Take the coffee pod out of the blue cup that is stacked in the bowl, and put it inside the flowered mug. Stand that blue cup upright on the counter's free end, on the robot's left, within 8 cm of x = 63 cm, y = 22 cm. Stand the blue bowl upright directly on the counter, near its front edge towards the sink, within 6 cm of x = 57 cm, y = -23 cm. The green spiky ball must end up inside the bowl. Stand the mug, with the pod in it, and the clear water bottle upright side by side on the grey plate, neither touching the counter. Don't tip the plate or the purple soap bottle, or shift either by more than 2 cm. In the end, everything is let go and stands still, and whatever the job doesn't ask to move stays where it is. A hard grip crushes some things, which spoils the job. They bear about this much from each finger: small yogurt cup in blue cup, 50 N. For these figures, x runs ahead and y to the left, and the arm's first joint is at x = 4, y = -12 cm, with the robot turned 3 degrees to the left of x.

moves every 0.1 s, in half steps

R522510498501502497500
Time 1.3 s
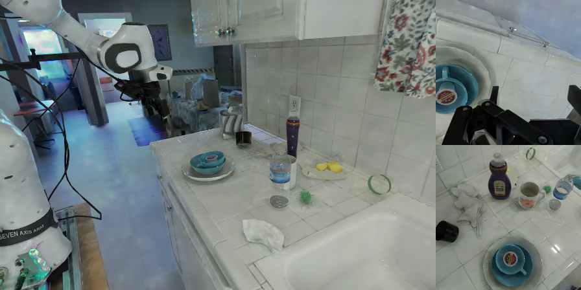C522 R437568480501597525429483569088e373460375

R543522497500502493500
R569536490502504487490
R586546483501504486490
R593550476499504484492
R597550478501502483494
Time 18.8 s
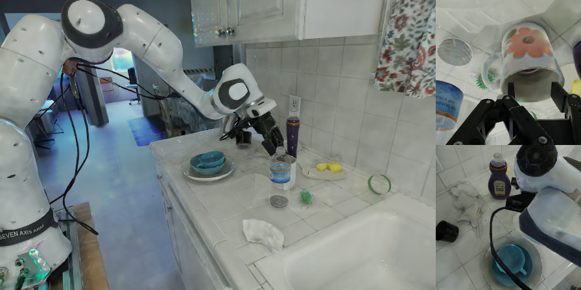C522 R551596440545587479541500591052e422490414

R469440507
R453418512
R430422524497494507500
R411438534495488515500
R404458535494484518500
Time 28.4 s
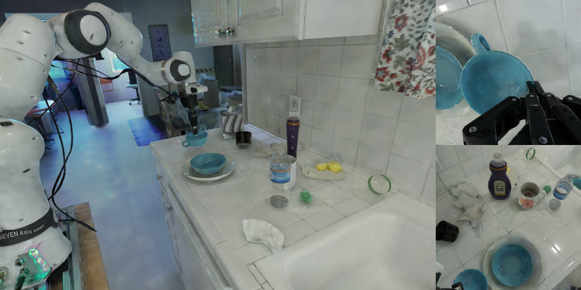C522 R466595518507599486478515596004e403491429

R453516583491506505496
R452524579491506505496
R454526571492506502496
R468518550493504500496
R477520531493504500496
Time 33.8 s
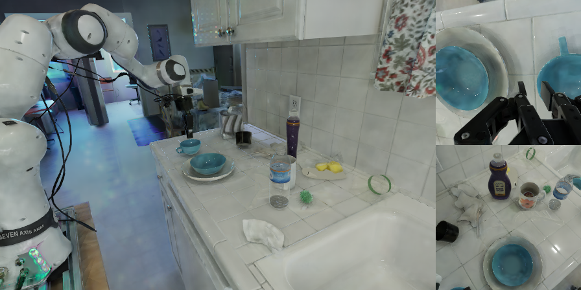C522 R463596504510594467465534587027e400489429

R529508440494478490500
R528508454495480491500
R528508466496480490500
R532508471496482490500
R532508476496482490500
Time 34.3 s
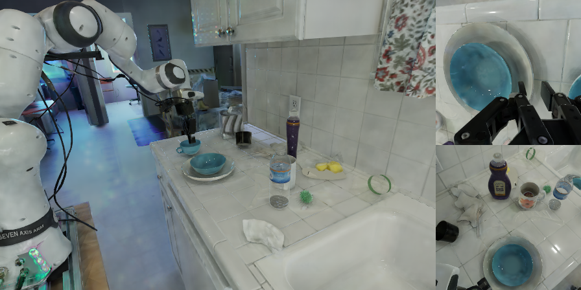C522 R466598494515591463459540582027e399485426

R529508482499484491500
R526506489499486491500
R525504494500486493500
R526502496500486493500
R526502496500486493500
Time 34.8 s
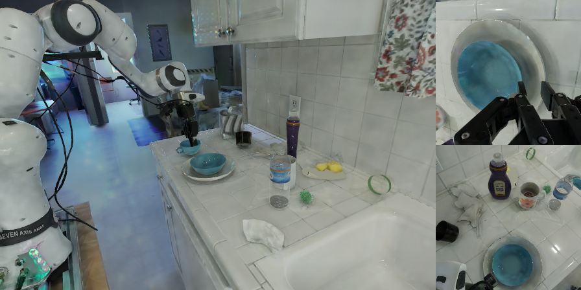C522 R468599490517590461456543579027e399484425

R526502496500488493500
R523502502502488492500
R519500507503490493500
R516500511503490493500
R517498513503492493500
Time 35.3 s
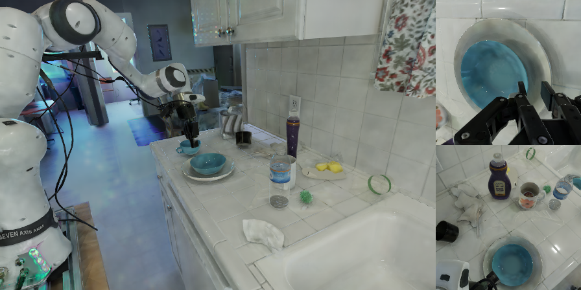C522 R469600488519590460455544578027e399484425

R516498514503492493500
R516498514503492493500
R512498512504494495500
R507500507
R503500505
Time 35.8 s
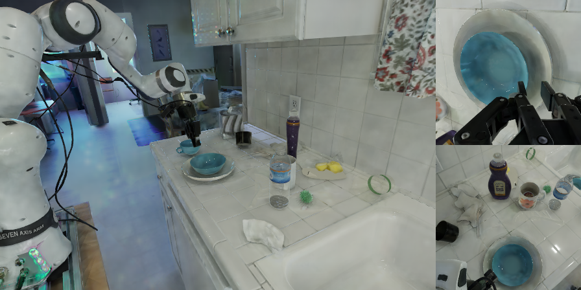C522 R471599489523590462454544577027e399484425

hold
hold
hold
hold
hold
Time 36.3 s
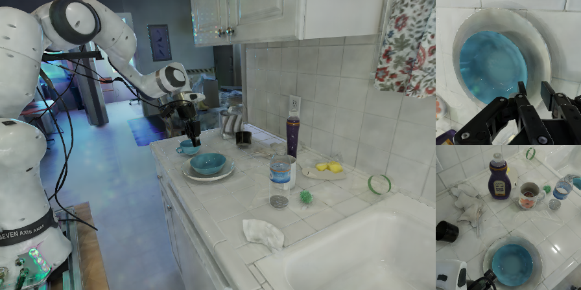C522 R471599489523590462454544577027e400484424

R506518494
R513534490
R513534490
R513540487
R512540488
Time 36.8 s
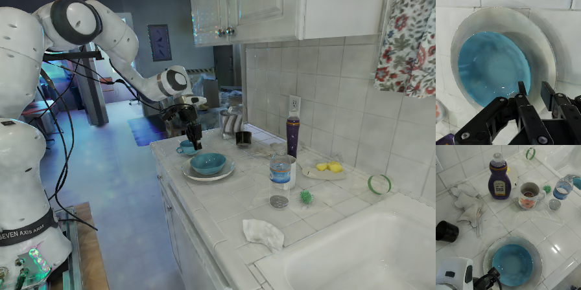C522 R473603487522590463454543577027e401484424

R510540489
R508538490
R509530495
R510526496
R510524496
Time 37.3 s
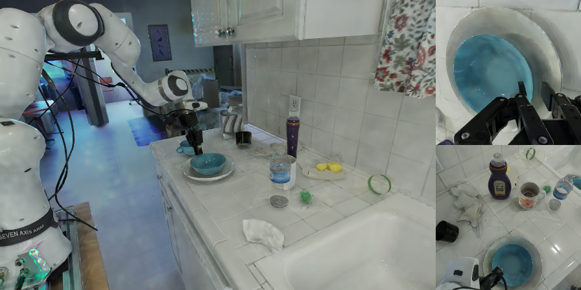C522 R473608485522590463453543577027e402485425

R510526496
R511528495
R510526496
R511520498
R510516501
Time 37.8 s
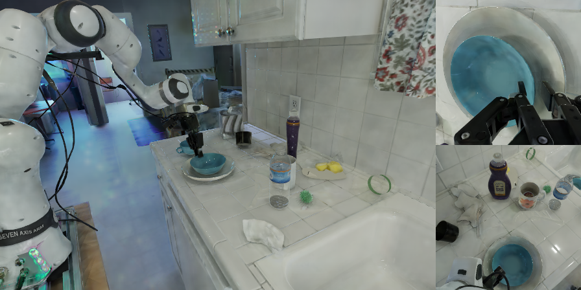C522 R473610484522590463453543577027e402485425

R508512502
R508512502
R508512502499502498474
R508510502499502498474
R508508502499502498477
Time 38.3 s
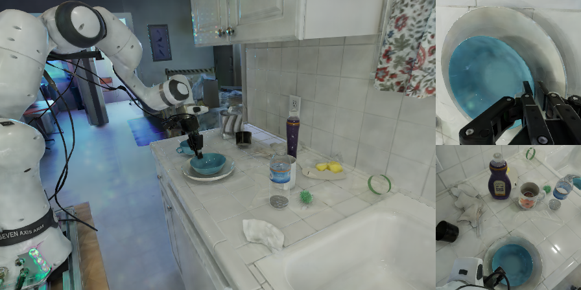C522 R474612483522590463453543577009e402486425

R509504504499500498487
R506500506499500498495
R500502504
R499504503
R498504501
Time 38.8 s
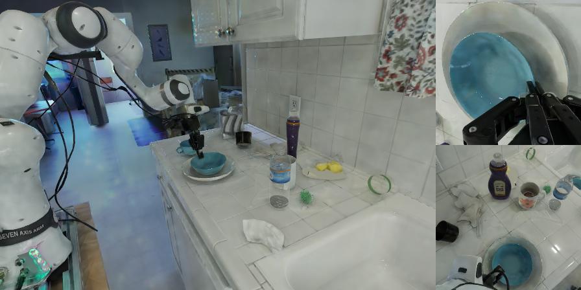C522 R475611484523590463453543577004e402486425

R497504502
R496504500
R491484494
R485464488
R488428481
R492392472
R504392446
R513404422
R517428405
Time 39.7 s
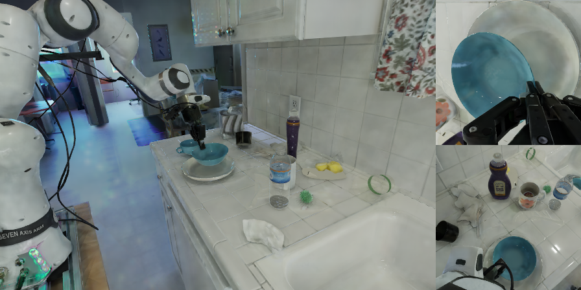C522 R479599480524590463455544578003e401481420

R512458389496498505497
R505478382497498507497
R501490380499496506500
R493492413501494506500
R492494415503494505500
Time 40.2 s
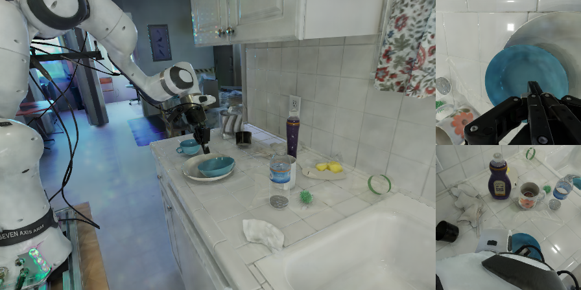C522 R483597464523589460456546577001e401476413

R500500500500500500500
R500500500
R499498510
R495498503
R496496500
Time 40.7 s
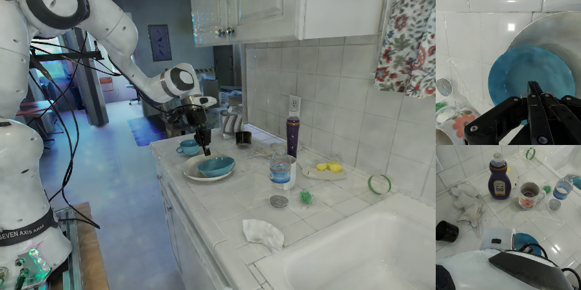C522 R484598462523589460456546577001e401476413

R496494500
R496494500
R494494501
R491498515497500499514
R488502531495498496505
R487508551490498492510
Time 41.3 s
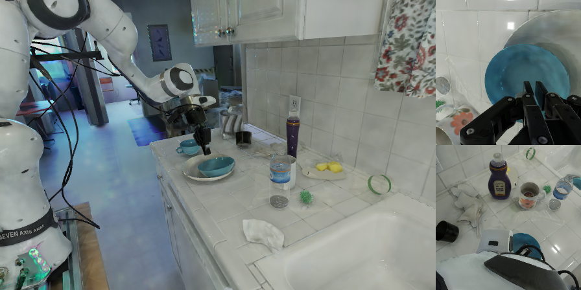C522 R484598465524589460456546577009e401476414

R486514558488498491500
R490516553488498491506
R491514546488500491512
R493512535489500493512
R492508529489500493510
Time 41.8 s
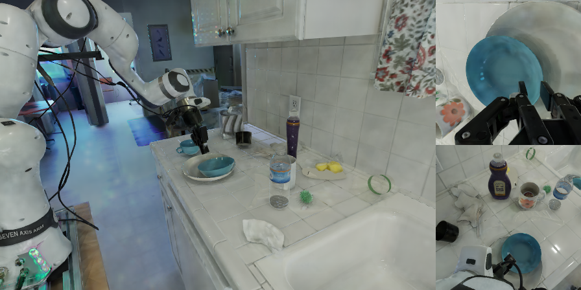C522 R481601475530585457458552574025e400481421

R492504521490500495500
R492502517490500495500
R492500514491502496500
R493500511491502496500
R493500511492500495500
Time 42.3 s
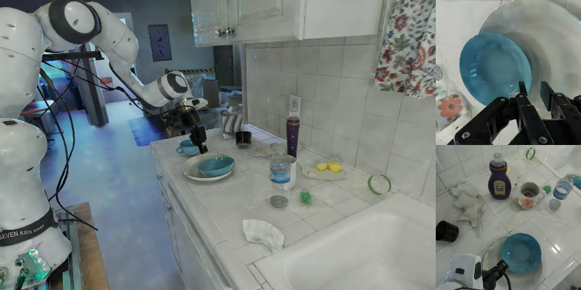C522 R479603479533583455459556572025e400484425

R493502511493500497500
R494500506493500497500
R496498500494502499500
R498496497494502499500
R499494494
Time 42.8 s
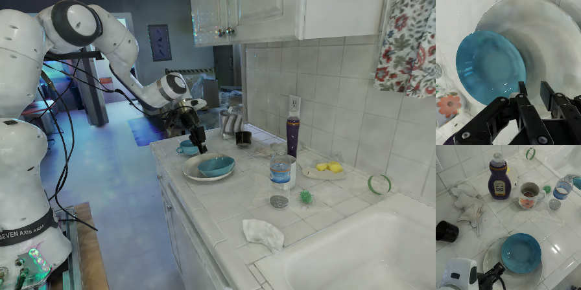C522 R479603481534582454460557572025e399485426

R499494494
R498494492
R497496495
hold
hold
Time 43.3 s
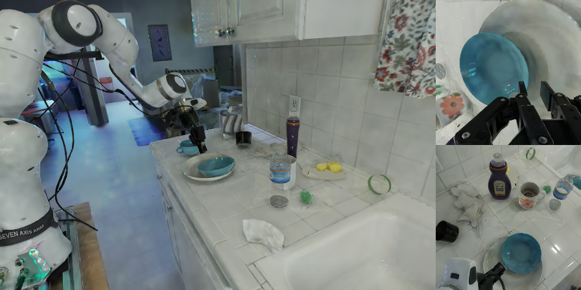C522 R479603480534581452460558571025e399485426

hold
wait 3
R510516494
R520530487498500501500
R525542480
R529546478
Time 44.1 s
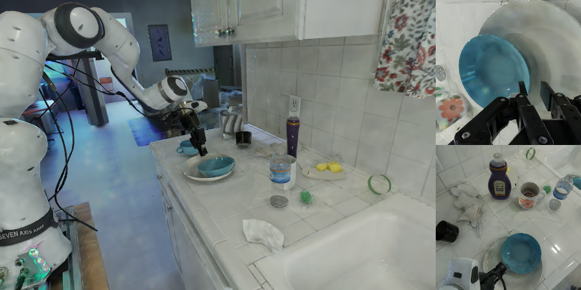C522 R479606478533580450460560569025e400487427

R528542480
R525536487
R519526493
R516522495
R515520493
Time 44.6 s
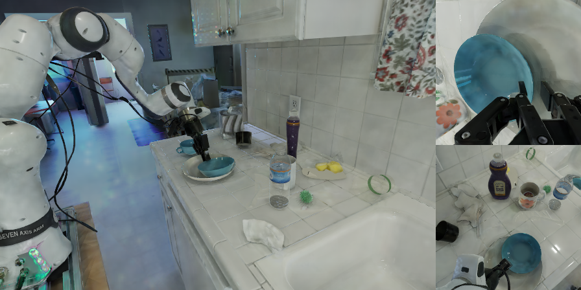C522 R482611475533579449461561569025e402489429

R514520492
R514522489
R513522490
R511518491
R507514493
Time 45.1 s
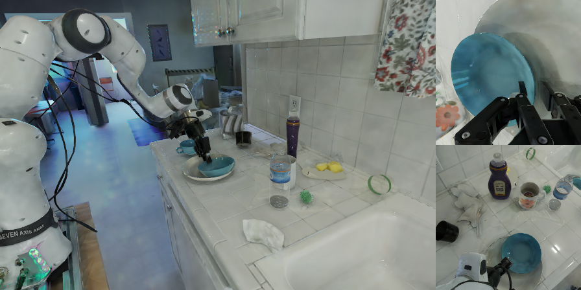C522 R483613474533579449461561569025e403490429

R507510496
R505508497
R505508497506498501475
R507508496506498501475
R504506495504498502478
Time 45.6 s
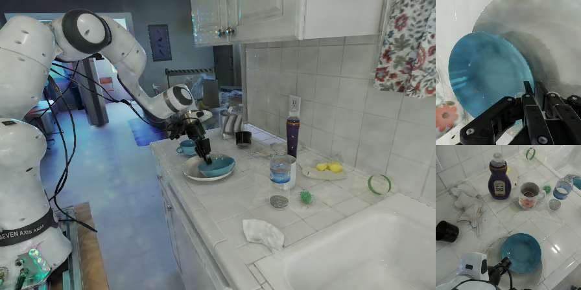C522 R484614474534580450460560569008e403490429

R503504493503500501488
hold
R496502498
R496502498
R496502498
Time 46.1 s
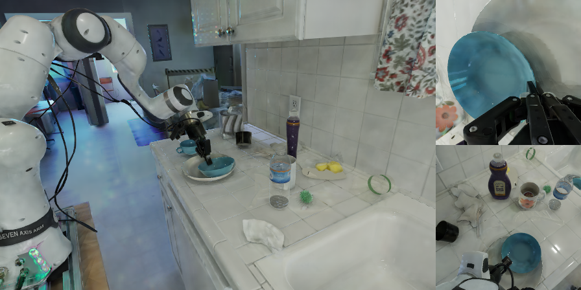C522 R484614474534580451460559570003e403490429

R498502497
R498502497
R498502497
hold
R493482493
R487460487
R488424481501500502498
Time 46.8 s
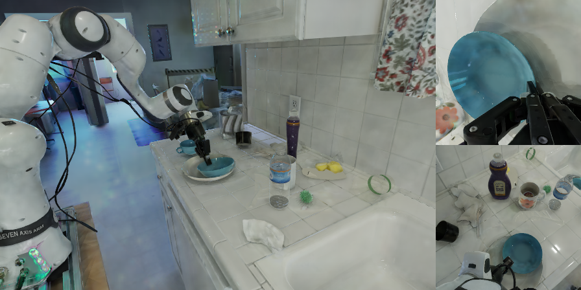C522 R484613472533581451460559570002e403488427

R495386480
R505384459503498505498
R512396436502498508498
R514420421504500510498
R511450407504500510498
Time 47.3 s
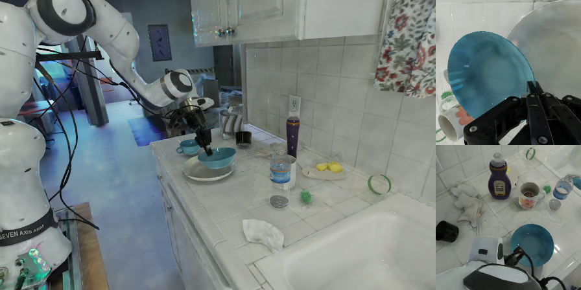C522 R486599463531583454459556572002e401479417

R508474406506498510498
R504488408508496509498
R502490435506496506498
R505488436506496506498
R510486433506496506498
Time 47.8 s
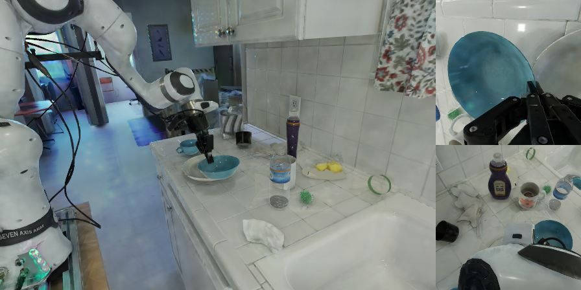C522 R487600447525586457457550575002e401473408

R516488422509496506498
R515486441507496503498
R522494440507496503498
R525502442506496506498
R532510441506494506498
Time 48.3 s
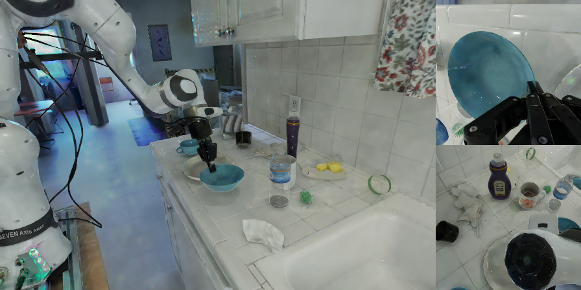C522 R489602435522589460455545577002e401470402

R529504456505496504498
R523514476
R516520495
R515526505
R516526507501496502498
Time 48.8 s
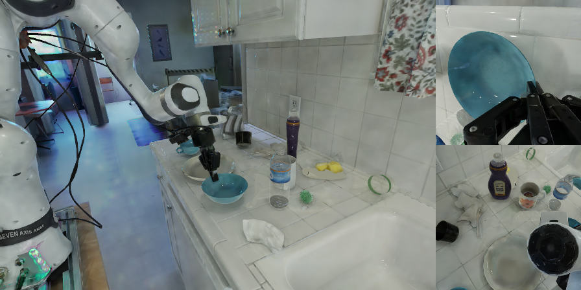C522 R491607428521591463453542578002e404471401

R518524506
R519520505
R519516507
R517514508
R515512509
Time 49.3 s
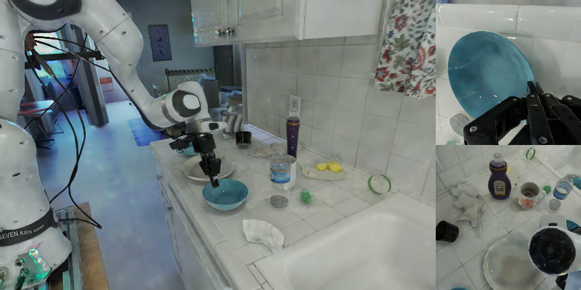C522 R491612427520591464452542577002e406472403

R515512509
R515508509
R515502509
R517500508
R517500508
R517500508
R517500508
R517500508
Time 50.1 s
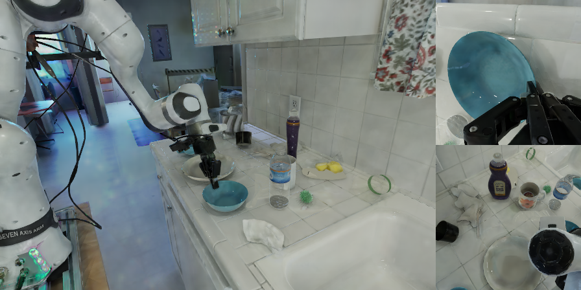C522 R491613428520591464452542577002e406473404

R515500509
R511500507
R506500506
hold
hold
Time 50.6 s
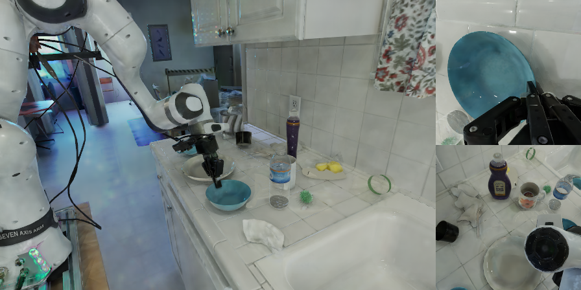C522 R493614429521591464452542577002e407474405

R496498500
R494498499
R494500499
R494500499
R496500498498500501522
R496500498498502501522
R496500498498502501520
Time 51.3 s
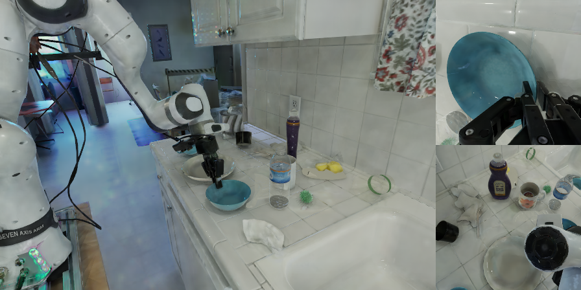C522 R493614429521591464452542577014e407474405

R497496499500500500510
R500494500
R500494500
R500494500
R500494500
R500494500
R500494500
R500494500
R500496500
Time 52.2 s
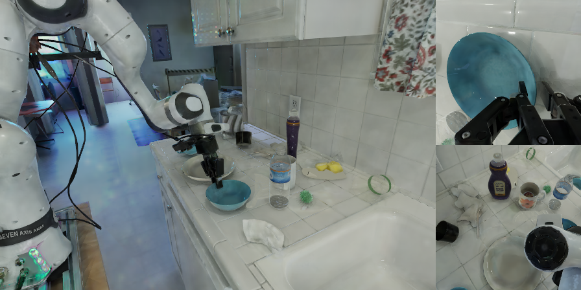C522 R493614429521591464452542578025e407474405

hold
hold
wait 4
R489482502
R478464506
R495436522503502498500
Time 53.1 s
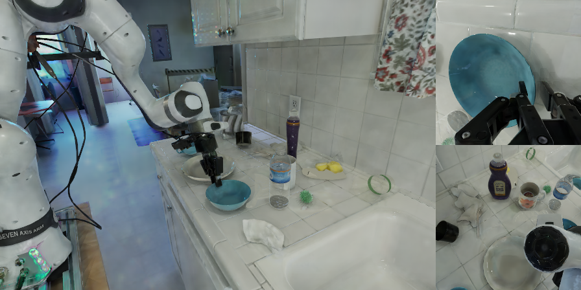C522 R492611429520591464452542577025e406473404

R513416537510502496500
R544422541517504494500
R567438541522504494500
R581460537523506495500
R594478534523506495500
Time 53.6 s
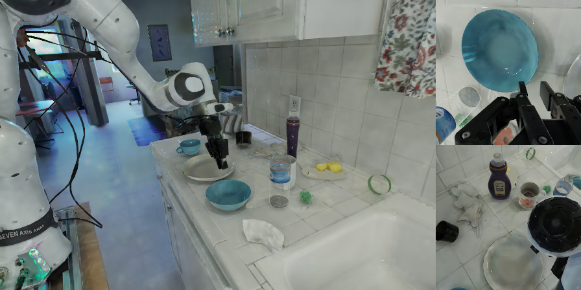C522 R500598435523593472455536582025e404470399

R601488539525506494500
R606498543526504493500
R613502546526504493500
R615504546526504493500
R617502545525504491500
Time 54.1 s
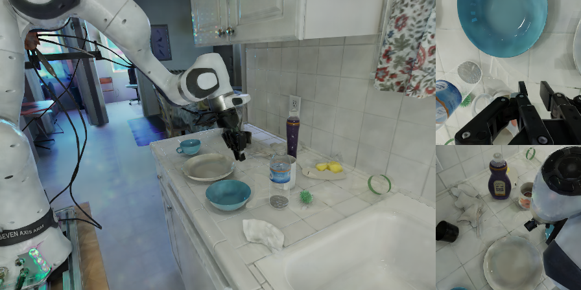C522 R515593440526596485458525587025e409472399

R618500542527504490500
R617498541529504489500
R609498536530504491500
R592502530525504491500
R580502526524504493500
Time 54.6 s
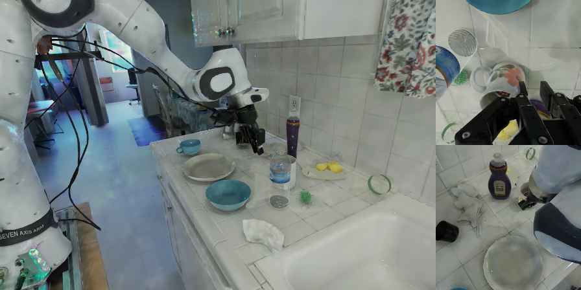C522 R531590444529596499461513591025e416476400

R570504525521504492500
R562504525519504493500
R558504521516504492500
R551506518516502492500
R547508516515502493500
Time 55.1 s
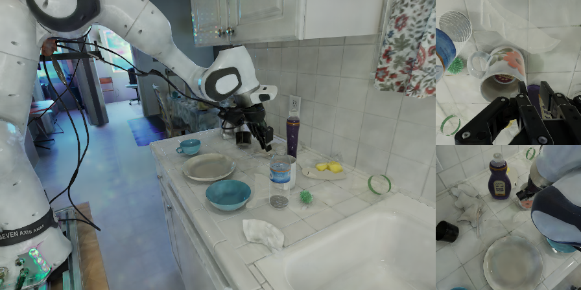C522 R537588446532595507463506593025e419478399

R544510515515502493500
R543510513513504494500
R544508515513504494500
R539510514510502494500
R535512511509502495500
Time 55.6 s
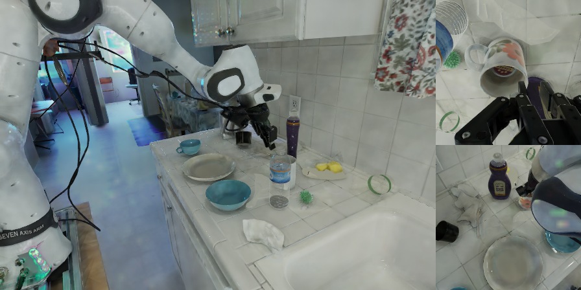C522 R541587446533594511463502593025e421479398

R530514510507502496500
R527516509505502497500
R525516510505502497500
R524516509505502497500
R521514508
